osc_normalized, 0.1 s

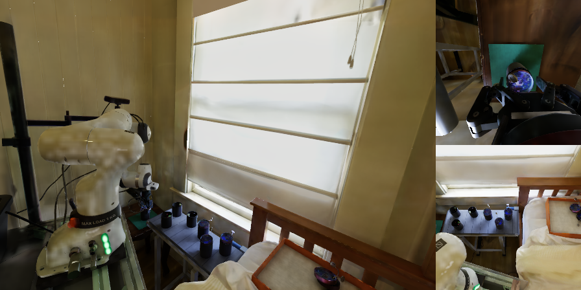R 273 561 -208, 0 0 -100, -25 97 0, 85. Camera -13 -613 556, 59 78 -22, 81 -58 7

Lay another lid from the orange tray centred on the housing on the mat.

[0.000, 0.002, 0.017, 0.000, 0.000, 0.000, -0.92]
